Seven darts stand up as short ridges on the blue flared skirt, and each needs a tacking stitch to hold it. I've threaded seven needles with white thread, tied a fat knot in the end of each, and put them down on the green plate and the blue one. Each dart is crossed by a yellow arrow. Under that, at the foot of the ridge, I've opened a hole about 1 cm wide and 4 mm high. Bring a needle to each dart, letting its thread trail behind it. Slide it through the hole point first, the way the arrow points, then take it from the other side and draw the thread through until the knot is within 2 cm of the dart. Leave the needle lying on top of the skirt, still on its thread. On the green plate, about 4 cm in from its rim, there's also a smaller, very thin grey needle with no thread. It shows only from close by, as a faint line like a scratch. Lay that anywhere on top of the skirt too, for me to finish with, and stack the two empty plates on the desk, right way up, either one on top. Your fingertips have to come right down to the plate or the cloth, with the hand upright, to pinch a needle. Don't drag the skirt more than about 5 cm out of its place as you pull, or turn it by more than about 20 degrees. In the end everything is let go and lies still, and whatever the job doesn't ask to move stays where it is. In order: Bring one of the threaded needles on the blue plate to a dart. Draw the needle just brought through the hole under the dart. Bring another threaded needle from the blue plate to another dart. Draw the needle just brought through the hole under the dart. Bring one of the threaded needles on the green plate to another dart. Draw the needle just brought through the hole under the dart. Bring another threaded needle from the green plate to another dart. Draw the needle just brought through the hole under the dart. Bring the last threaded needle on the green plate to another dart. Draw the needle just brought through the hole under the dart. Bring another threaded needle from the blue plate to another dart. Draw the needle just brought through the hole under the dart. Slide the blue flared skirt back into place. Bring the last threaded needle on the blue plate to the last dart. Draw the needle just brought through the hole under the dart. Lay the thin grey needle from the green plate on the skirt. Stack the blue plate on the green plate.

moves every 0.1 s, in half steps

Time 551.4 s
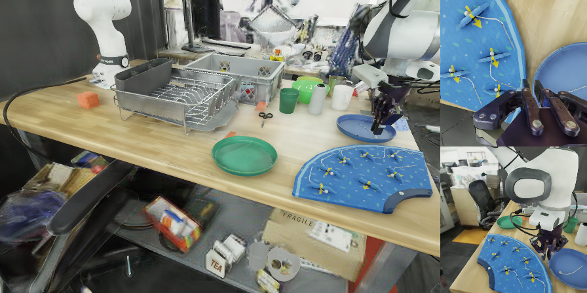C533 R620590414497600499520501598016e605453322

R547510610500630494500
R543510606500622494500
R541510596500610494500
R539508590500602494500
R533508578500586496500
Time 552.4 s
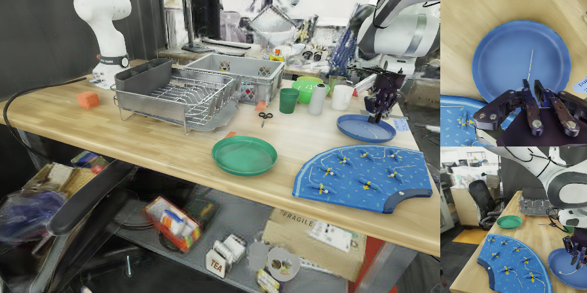C533 R632594437499600499594501534016e605473335

R502516518502512498500
R500512514502508498500
R500504514502506498500
R500500512502506498500
R498496512502506498500
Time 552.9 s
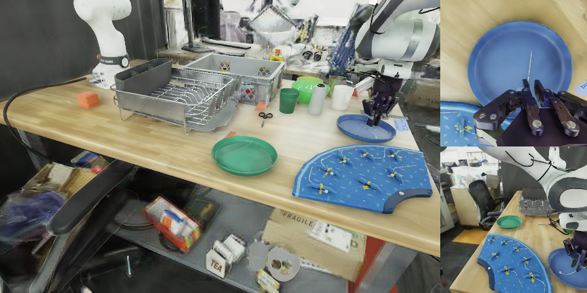C533 R632596437500600499594501533016e605475336

R498496512502506500500
R498494512502506500500
R498496510
R498496508
R500498506
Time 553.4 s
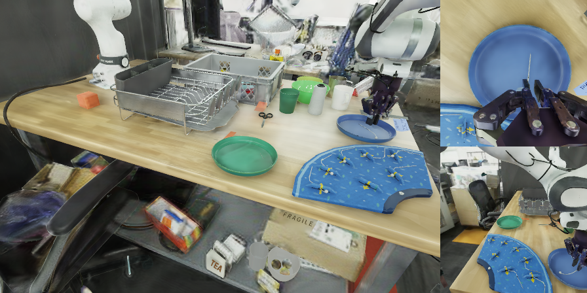C533 R632596439499600500595501531016e605475336

hold
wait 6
R498502500
R498504500
R498508500
R498512500
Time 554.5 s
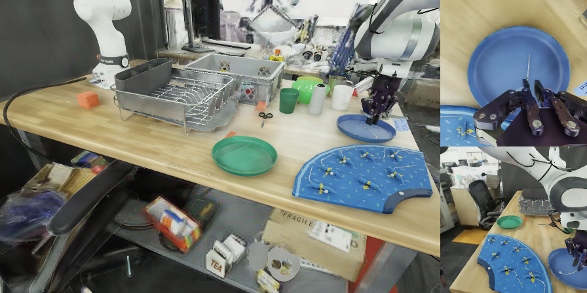C533 R632596439500600500595500530016e605476336

R498518502
R496520504
R496522506
R496522506
R496520506
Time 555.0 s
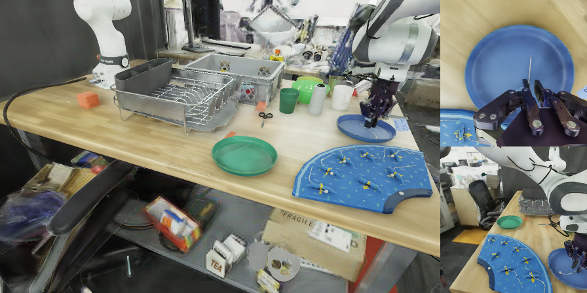C533 R632599439500600499595500530016e604478337

R496518506
R496516508
R496514508
R496510508
R498508506
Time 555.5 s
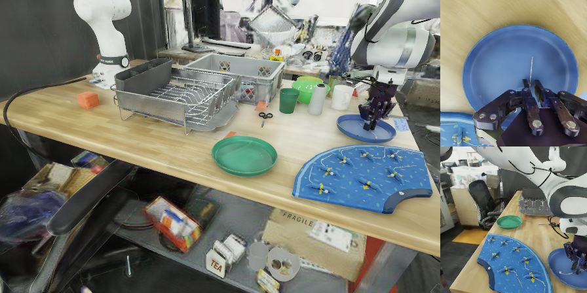C533 R632601439500600499595500530016e605480338

R498506506
R496506506
R496504506
R496504506
R498504506
R500504504
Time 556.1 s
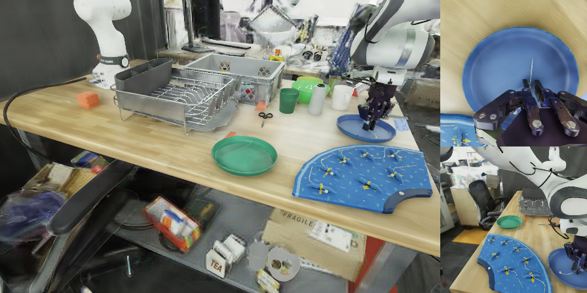C533 R631602440500600499595500530016e605480338

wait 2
R500502498
R498502496
R498502496
R500502496
R500502496500500500484
R500504496500500500484
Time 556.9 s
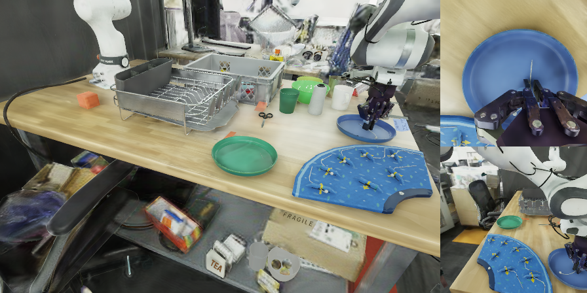C533 R631602440500600500595500530007e605480338

R500504494500500498488
R504504494
R504504494
R504504494
R504494494
R504486494
R504464494
R504440494
R504412492
R502390490
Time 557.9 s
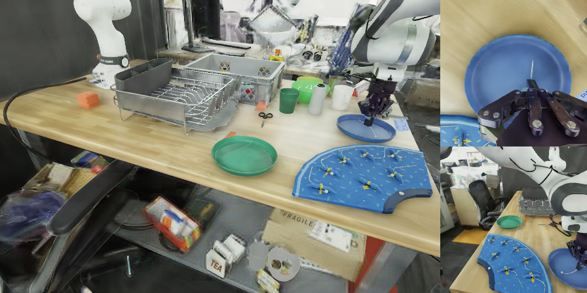C533 R632597442500600502595499530001e605478337

R496384472496490500499
R490386454494480500499
R481406426492458500499
R475426404492440500499
R467450376492416500499
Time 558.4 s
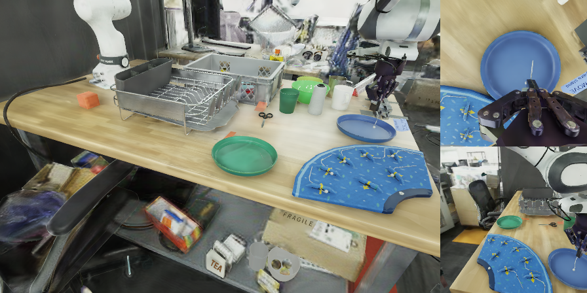C533 R629583438501600501587499549001e604466331

R463466358494400500499
R457476340494384500499
R451478326494374500499
R449476318496366502499
R447474314496362502499
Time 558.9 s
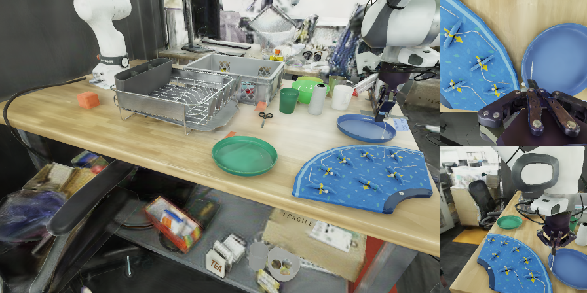C533 R621583415504600501531498595001e603450318

R451472316496364504499
R455472320496368504499
R459474334496380504499
R465478348496390504499
R467488368496412504499
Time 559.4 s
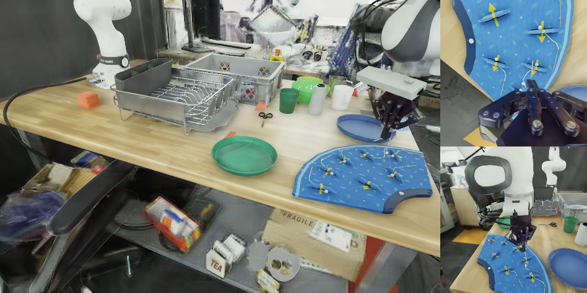C533 R612582391505600502461500592001e609436305

R471498386496428504499
R475512410496452504499
R479524430498470502499
R484534446498484502499
R484540456498492502499
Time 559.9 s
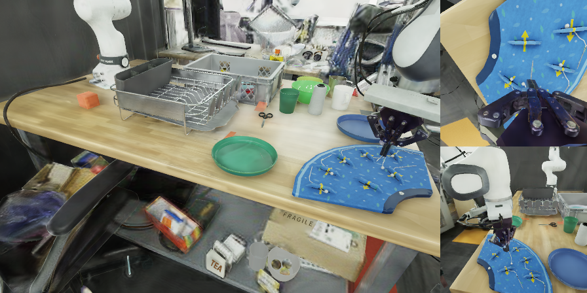C533 R603586375502600502435500576001e611433300

R492546466
R498550476
R508548484
R512546490
R516534496
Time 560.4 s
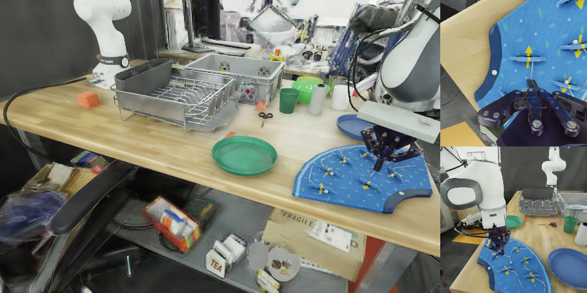C533 R600594371501600502434499575001e608436303

R516526500
R514514504
R514508506
R512504506
R512504506
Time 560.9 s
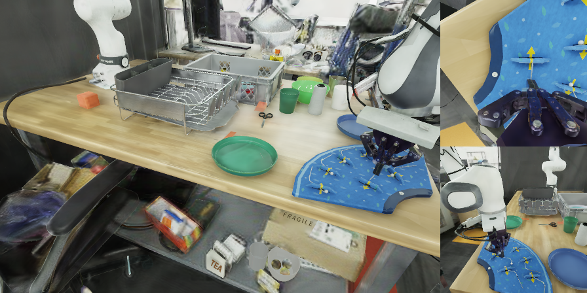C533 R600596371501600502434499575001e607437305

R512504504
R514504504
R512504502
R510502502
R506502500
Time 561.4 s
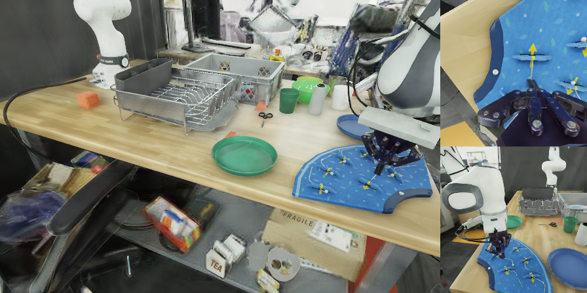C533 R602596371502600502434499575001e607438306

hold
hold
hold
hold
hold
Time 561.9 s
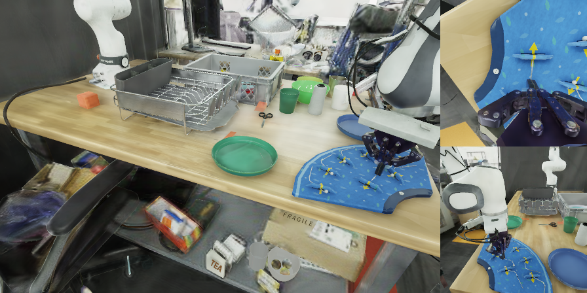C533 R602596371502600501434500575001e607438306

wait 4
R500500500
R502500500
R502502502
R504504504
R504508506
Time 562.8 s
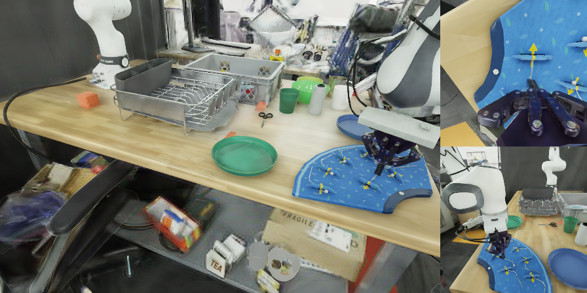C533 R602596371502600501434500575001e606438306

R506510508
R506512510500498500499
R506514512
R504514512
R502514510
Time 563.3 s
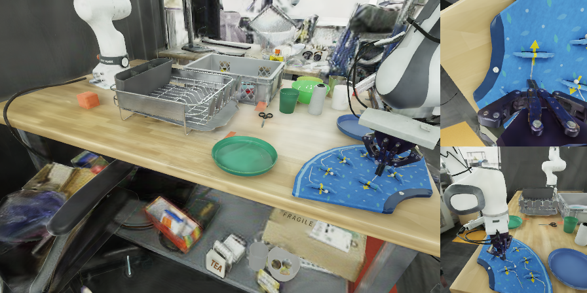C533 R603597372502600501434501575001e606439307

R500514508
R498512506
R498510506
R498510506
R498508506
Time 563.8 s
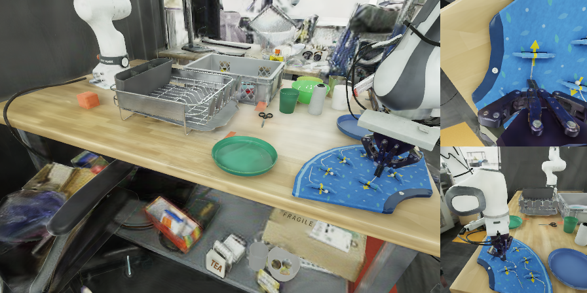C533 R603598372502600500433501575001e606440308

R500506506
R502504506
R502502504
hold
hold
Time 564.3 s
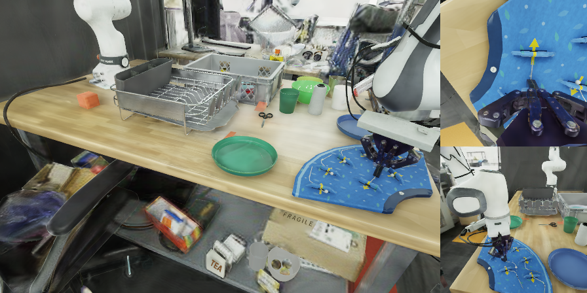C533 R603599373502600501433500575001e606440309

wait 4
R498500496
R498500494
R494500490
R492500488
R488500484
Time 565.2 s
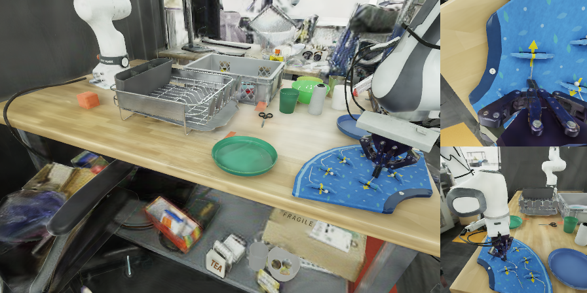C533 R602599373501600501433500574001e606440309

R486498480
R482498478
R482498474
R482496474
R482496474
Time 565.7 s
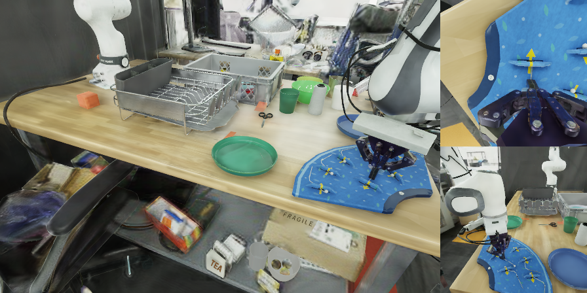C533 R599600371501600502432500573001e604440308

R484496472
R482496470
R484496470
R484496472
R486496472
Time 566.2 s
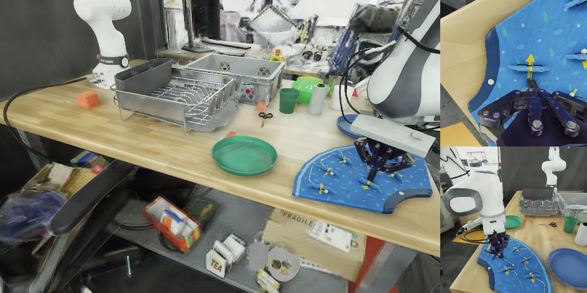C533 R598600370502600502432500573001e604440307

R486496474
R486496474
R488496476
R488496476
R488496476
R488496476
R488496476
R488496476
R488496476
R488496476
R488494476
R488492476
R488488476
R488488476
R490488478
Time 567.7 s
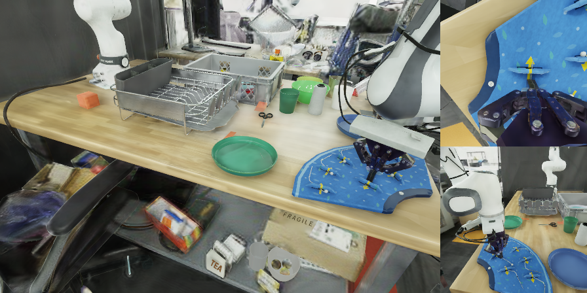C533 R597600369502600502432500573001e603440307

R492488480
R494488480
R494488480
R494488480
R496490482
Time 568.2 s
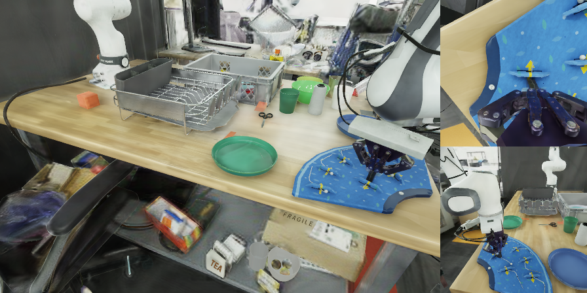C533 R596600368502600502433500574001e603440306

R500490488
R504492494
R504494500
R502496502
hold
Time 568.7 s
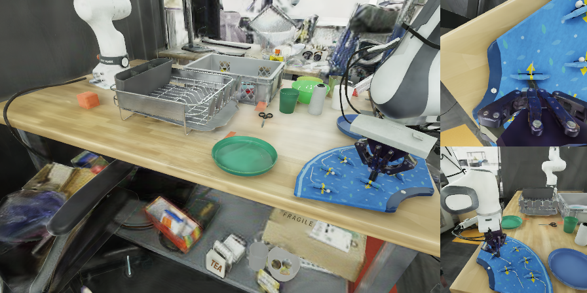C533 R596598366502600501434500575001e604439305

hold
hold
hold
R500502502500500500515
R500502502500500500515
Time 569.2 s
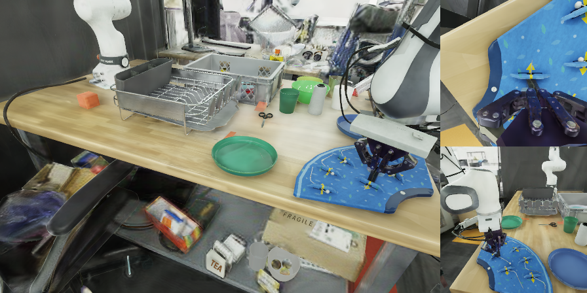C533 R596598366502600501433500574008e604438304

R500496502500500500513
R500492502
R500484502
R498478498
R492478492
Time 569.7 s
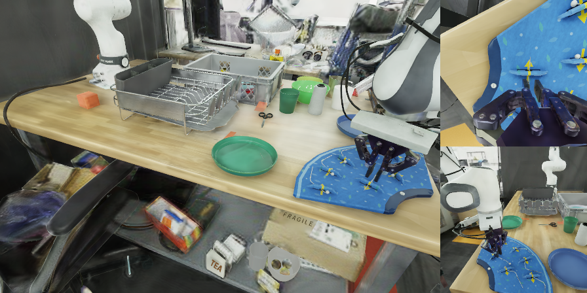C533 R596597367502600501433500575016e604438304

R486480482
R478488474
R474494468498500502500
R474500468
R474504468
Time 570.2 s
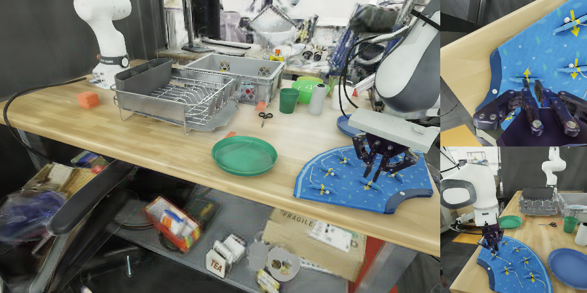C533 R593594364501600501433500574016e605436300

R478508474
R480512478498500502500
R486514486
R492518494
R496522498
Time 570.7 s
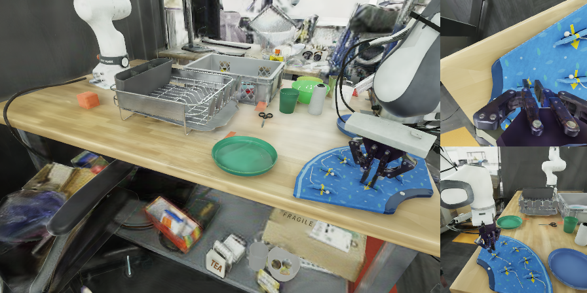C533 R589595360501600499433501574016e604436300

R500524500
R502526504
R504528506
R504528508
R502528510
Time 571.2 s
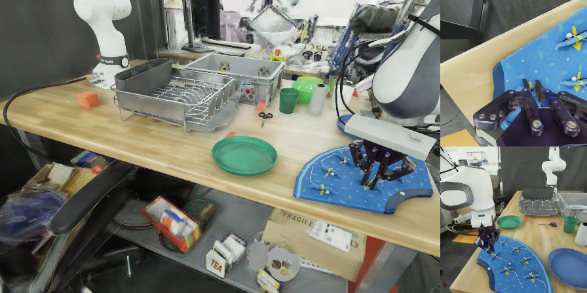C533 R589596359500600498434501575016e604436301

R502526510
R500524512
R500522512
R500520512
R500520512
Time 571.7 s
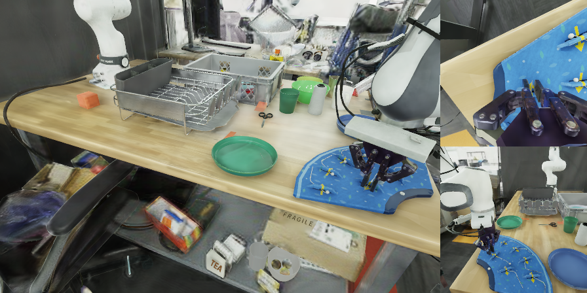C533 R590597359500600498434501575016e604437301

R500520512
R500518512
R500514510
R498508508
R498502504
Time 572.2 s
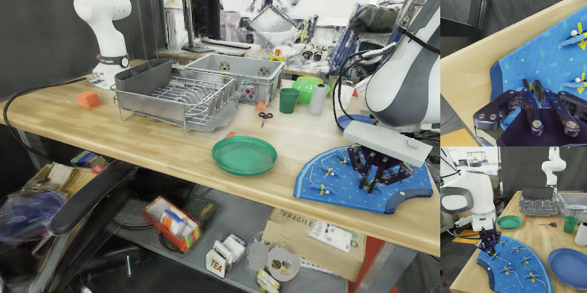C533 R590600360500600499433501574016e602439303

R500500500
hold
hold
hold
R500500498500500500484
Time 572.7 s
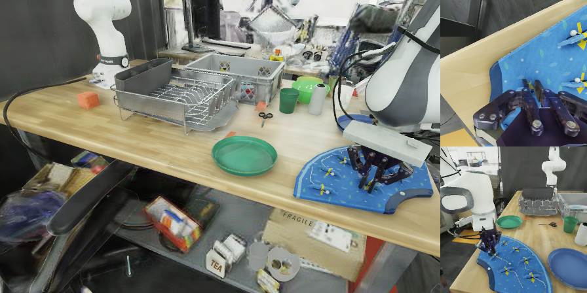C533 R590600360500600500433500574014e602439303

R500500498500500500484
R500498498500500500487
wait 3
R498498496
R496498494
R488502488500506500500
R480502482500510500499
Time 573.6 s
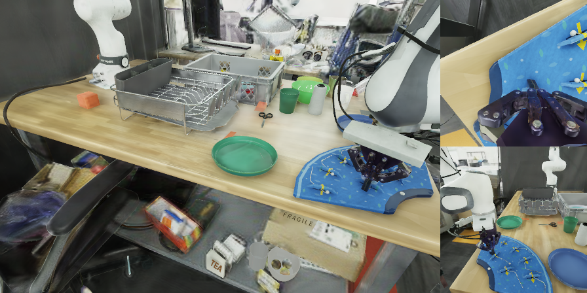C533 R589600360500600500433500575001e602439303

R472502478500516500500
R466506474500520500500
R472506478500518498500
R476506480500518498500
R480510484500516498500
